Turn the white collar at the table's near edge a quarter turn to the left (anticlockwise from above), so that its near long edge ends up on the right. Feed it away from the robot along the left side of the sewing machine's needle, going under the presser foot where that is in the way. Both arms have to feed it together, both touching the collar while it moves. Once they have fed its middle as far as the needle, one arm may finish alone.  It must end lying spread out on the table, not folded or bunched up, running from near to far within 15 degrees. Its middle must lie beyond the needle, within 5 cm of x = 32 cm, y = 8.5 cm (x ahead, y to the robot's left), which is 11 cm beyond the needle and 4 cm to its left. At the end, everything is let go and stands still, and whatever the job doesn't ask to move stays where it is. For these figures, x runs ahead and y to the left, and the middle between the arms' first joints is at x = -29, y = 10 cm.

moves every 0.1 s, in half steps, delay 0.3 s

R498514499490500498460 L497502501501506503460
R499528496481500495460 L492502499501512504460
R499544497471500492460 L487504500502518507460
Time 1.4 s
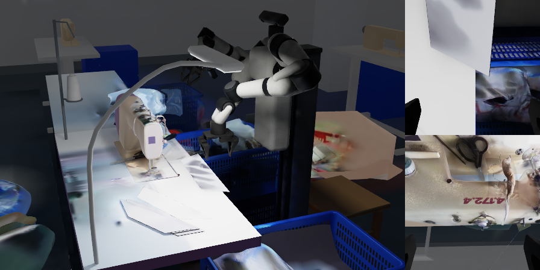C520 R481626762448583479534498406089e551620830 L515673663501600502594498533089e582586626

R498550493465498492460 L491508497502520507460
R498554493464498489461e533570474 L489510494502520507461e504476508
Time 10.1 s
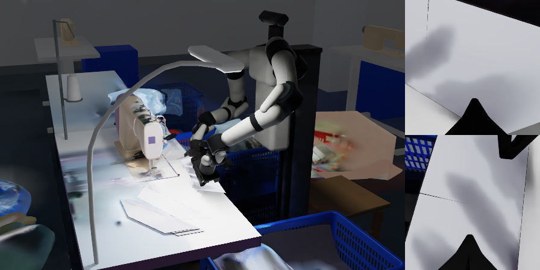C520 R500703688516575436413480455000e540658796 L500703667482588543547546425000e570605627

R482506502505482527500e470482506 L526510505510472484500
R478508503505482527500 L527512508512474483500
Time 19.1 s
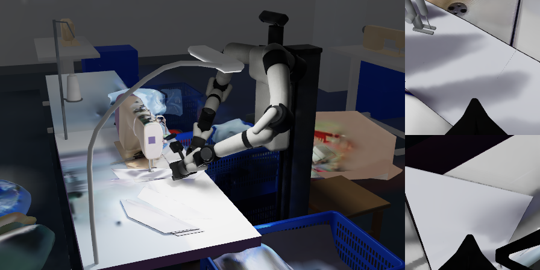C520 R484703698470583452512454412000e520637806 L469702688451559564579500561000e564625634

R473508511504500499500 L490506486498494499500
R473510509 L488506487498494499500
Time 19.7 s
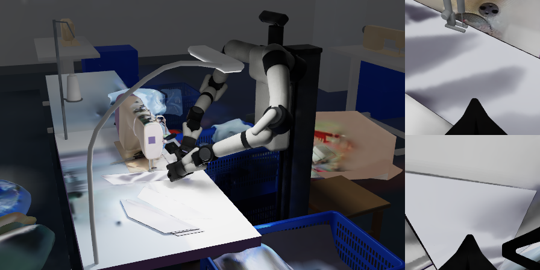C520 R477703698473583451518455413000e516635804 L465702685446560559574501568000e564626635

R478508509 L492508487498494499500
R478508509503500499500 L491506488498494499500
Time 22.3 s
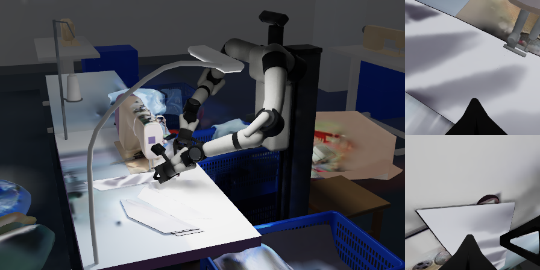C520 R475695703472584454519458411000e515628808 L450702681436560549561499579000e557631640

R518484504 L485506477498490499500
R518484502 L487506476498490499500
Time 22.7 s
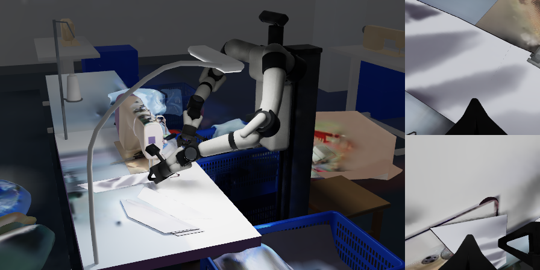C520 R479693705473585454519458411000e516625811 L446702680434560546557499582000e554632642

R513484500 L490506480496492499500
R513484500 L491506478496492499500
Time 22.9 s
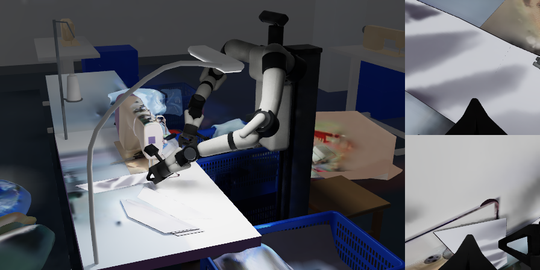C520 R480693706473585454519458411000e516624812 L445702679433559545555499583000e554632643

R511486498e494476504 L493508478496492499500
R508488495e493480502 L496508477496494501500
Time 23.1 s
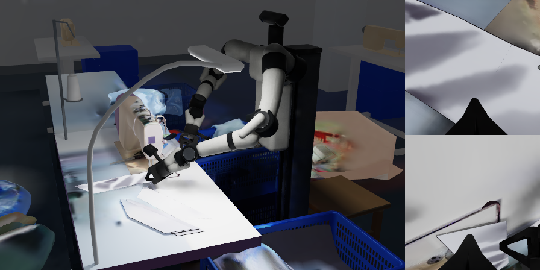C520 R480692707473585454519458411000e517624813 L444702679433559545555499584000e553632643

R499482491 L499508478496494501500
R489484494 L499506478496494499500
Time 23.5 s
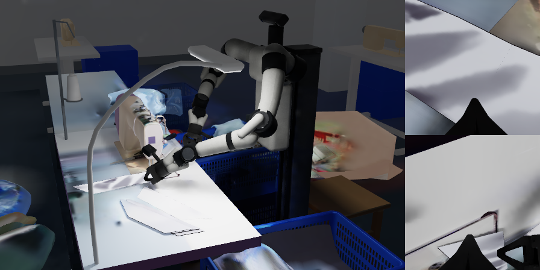C520 R484692707475585454519458411000e516621813 L443702679432559544554499584000e553633644

R498488493 L501508479496494499500
R501494496 L501508479496494499500
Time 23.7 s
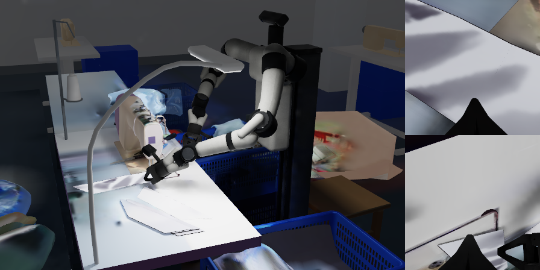C520 R484692707474585454519458411000e516621813 L443702679432559544554499584000e553633644

R501496498 L501506479496494499500
R499496497 L501506479496494499500
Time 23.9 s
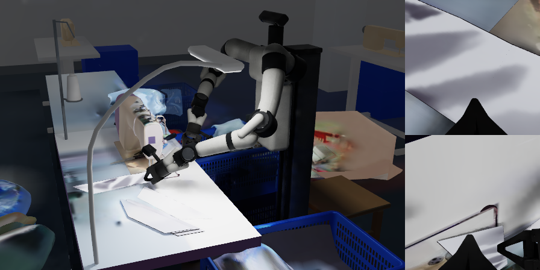C520 R483692707474585454519458411000e516621813 L443702679432559544554499584000e553633644

L501506479496496499500
L501508479496496499500
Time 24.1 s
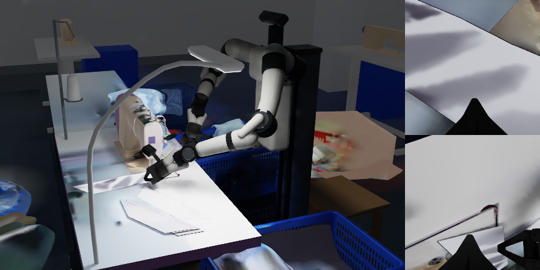C520 R483692707474585454519457412000e516621813 L443702679432559544554499584000e553633644

L501508479496496499500
L501506479496496501500
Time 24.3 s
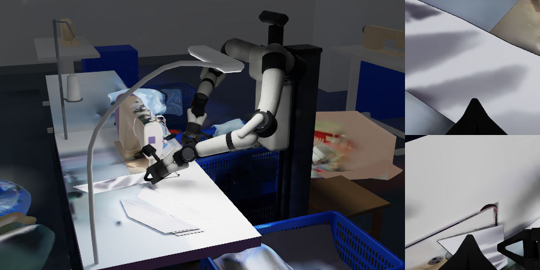C520 R483691707474585453519457412000e516621813 L443702679432559544553499585000e553633644

R509494505500500500540 L496498482496496501500
R515490512500500500540 L492490487496496499500
R519492518500500500540 L490478486496496499500
R515496523502500501540 L488464487496496501500
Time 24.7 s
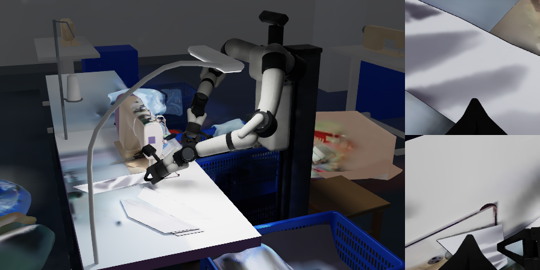C520 R483691707474584453519457412008e516620814 L443702679432559544553499584000e553632644

R517496519503500499540e499464508 L488446485496496505500
R515494516501500498534e496462505 L488432481496496505500
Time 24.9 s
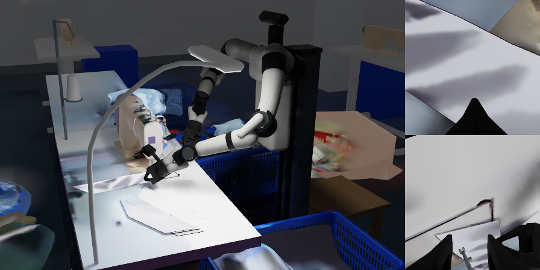C520 R483688708473584453519456412042e517618815 L443702679433561543553498585000e553632644

R503490514501500503518 L494424470495496507540
R497492514501502503507 L500430466495498509540
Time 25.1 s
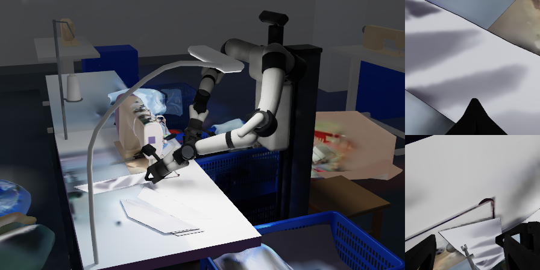C520 R486688710474584453518456412072e517615816 L445701679435562543553497585000e553631642

R504494508 L505448468495498507540
R504496506e492476497 L507460469496496505540
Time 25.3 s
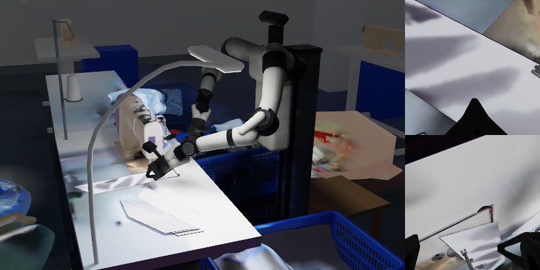C520 R486687711473584453518456412088e517613817 L445696678434562543552497585008e555629640

R502498505e491474495 L503462475498496506540
R496498505 L500464477497498508534
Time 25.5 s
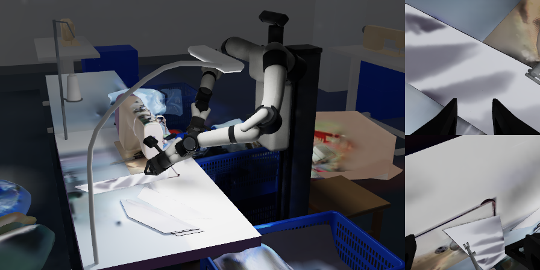C520 R486686712473584453519456412089e517611817 L447693676434562543553498585042e557627638

R491502507 L497466478495498507518
R501504504 L494466481495498507506
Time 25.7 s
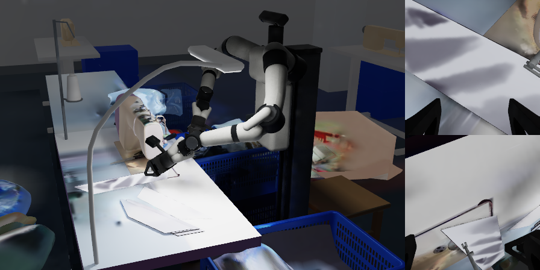C520 R489685711474584452519456412089e516609817 L449692675434562543552497585072e558625636

R501504504 L489464483497498508500
R501502504e492480493 L490464481497498508500
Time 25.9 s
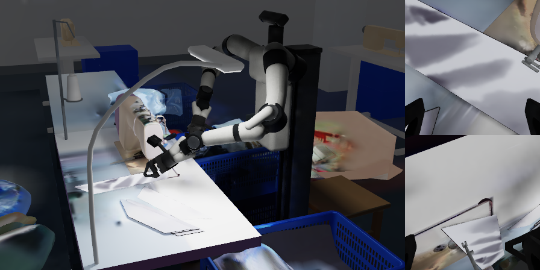C520 R487685712473583452519456412089e516608817 L451691674435563542552497585089e560624635

R500502506e490476492 L492466482497498508500
R496500505 L491466484497498508500
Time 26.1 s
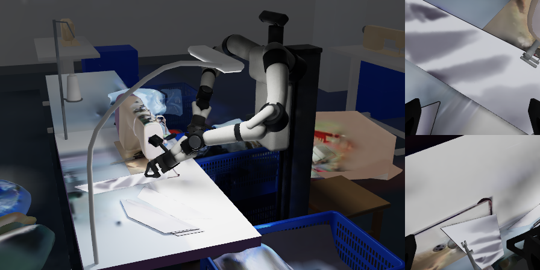C520 R487685712473583452519456412089e516607816 L452691674435563542553497585089e561624634

R495496496 L488468487497498508500
L485470488497498508500
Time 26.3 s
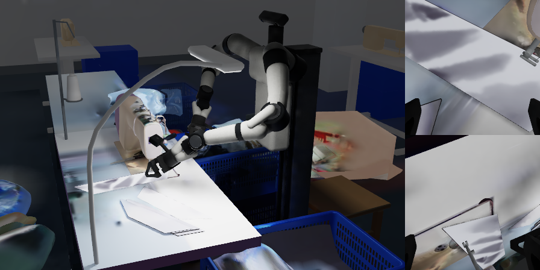C520 R488685713474584453518457412089e515605816 L453690673435563542553497585089e561623634

L483470489497496508500
L481470489497496508500
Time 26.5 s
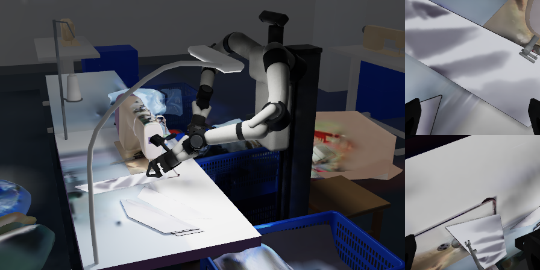C520 R487685713473584453519457412089e515604816 L454690673435563542553497585089e562623633

L483470489497498508500
L483470489497498508500
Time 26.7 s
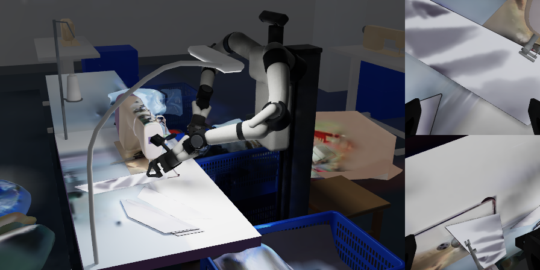C520 R487685713473584453519456412089e515604816 L454690672435563542552497585089e562622633

L486478491498498506500
L491488495
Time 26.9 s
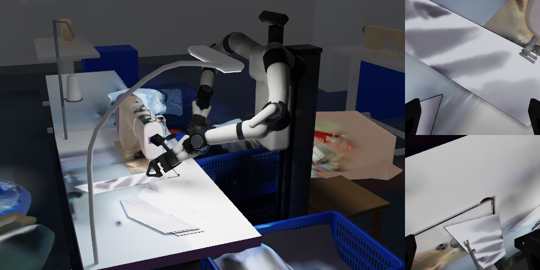C520 R487685713473584453519456412089e515604816 L453689672434563542552498585089e562622633

L494494498
L494494498
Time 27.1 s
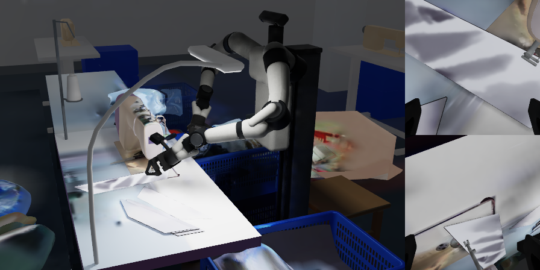C520 R487685713473584453519456412089e515604816 L452688672433562541552499586089e562622633

L496494499
L496496499
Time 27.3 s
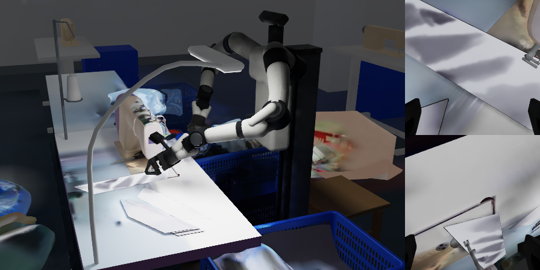C520 R487685713473584453519456412089e515604816 L452687672433562541552499585089e562621633

hold
hold
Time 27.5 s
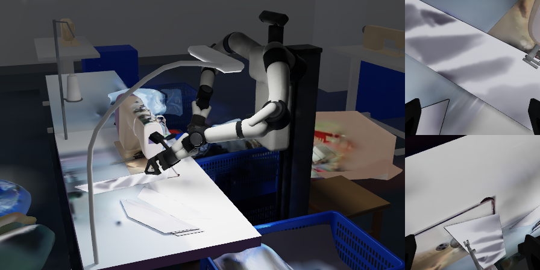C520 R487685713473584453519456412089e515604816 L452687671433562541552500586089e562621633

hold
hold
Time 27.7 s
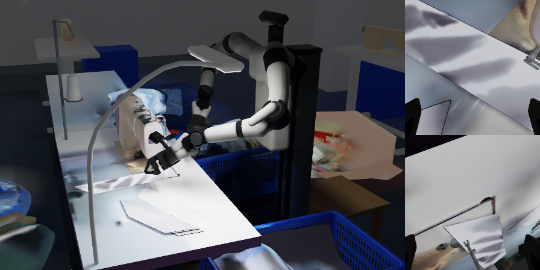C520 R487685713473584453519456412089e515604816 L452687671433562541551500586089e562621633

hold
hold
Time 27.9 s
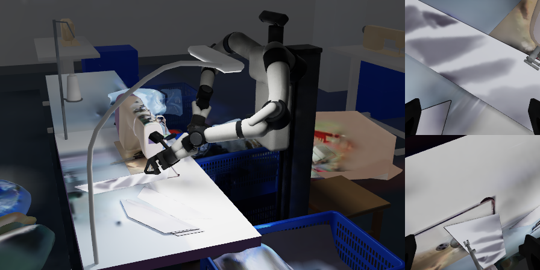C520 R487685713473584453519456412089e515604816 L452687671433562541551500586089e562621633

hold
hold
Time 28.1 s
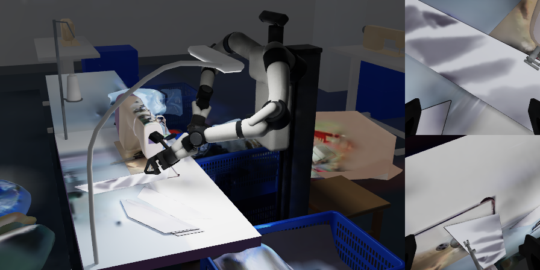C520 R487685713473584453519456412089e515604816 L452687671433562541551500586089e562621633

hold
hold
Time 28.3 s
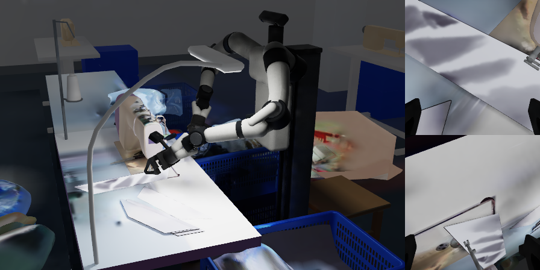C520 R487685713473584453519456412089e515604816 L452687671433562541551500586089e562621633

hold
hold
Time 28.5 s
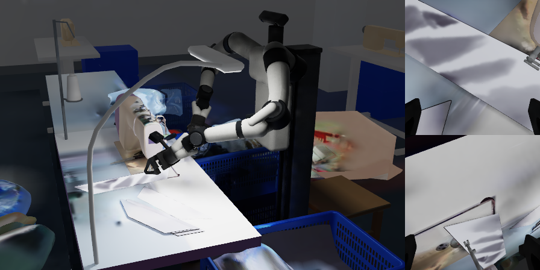C520 R487685713473584453519456412089e515604816 L452687671433562541551500586089e562621633

hold
hold
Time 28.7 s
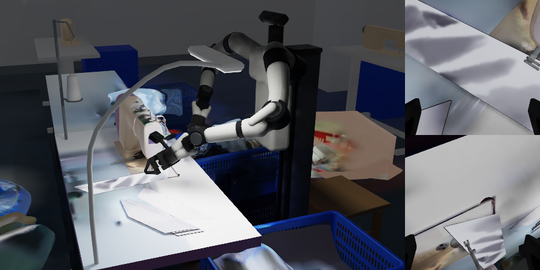C520 R487685713473584453519456412089e515604816 L452687671433562541551500586089e562621633

done
